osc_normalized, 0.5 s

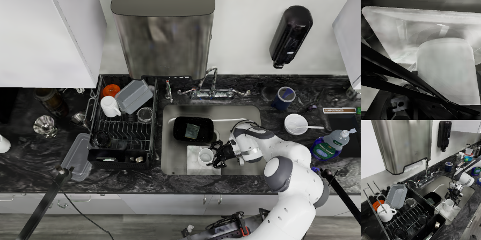R 526 -80 -89, 19 81 -55, -98 22 -1, 78. Camera 95 193 1330, 43 -13 -89, -29 -96 0

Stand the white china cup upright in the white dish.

[0.000, 0.004, -0.001, 0.002, 0.000, -0.004, 0.13]
